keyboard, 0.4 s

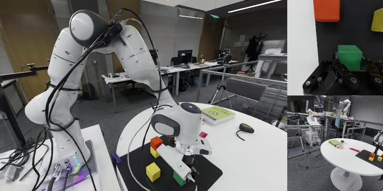R 154 530 351, -1 100 -1, -54 0 84, 51. Camera 575, -1 37 93, 100 3 0

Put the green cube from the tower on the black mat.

> d3 f17 s3 x40
